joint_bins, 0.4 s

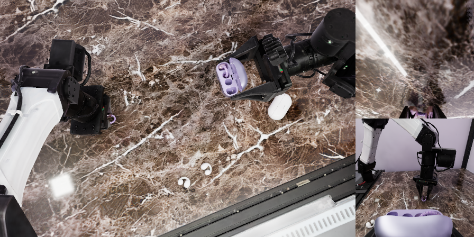R joints 38 99 38 58 -53 -2, 271 -61 182, 8 100 -3, 100 -8 -1, 64. L joints -25 120 85 -56 14 -92, 330 197 17, -12 -22 -97, 92 -40 -2, 28. Camera 135 98 757, 18 -7 -98, -37 -93 0

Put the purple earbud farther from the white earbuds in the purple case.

128 128 128 128 128 128 63 114 105 98 161 94 156 63
